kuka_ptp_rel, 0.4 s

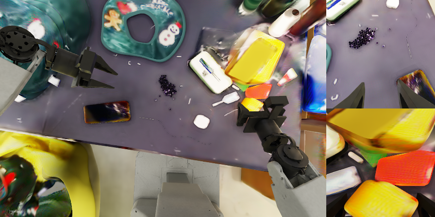R joints 30 -24 11 120 -27 -33 -21, 398 -220 27, 76 4 -65, 5 -100 0, 79. L joints 10 55 -27 -98 14 1 77, 451 226 123, -16 -75 -64, -98 21 0, 40. Camera 313 63 583, 12 3 -99, 2 -100 -3

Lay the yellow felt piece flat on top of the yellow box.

R: PTP_REL {A1 -3.61, A2 -0.01, A3 -1.39, A4 3.62, A5 -3.53, A6 -6.93, A7 -2.15}
R: GRIP(69.9)
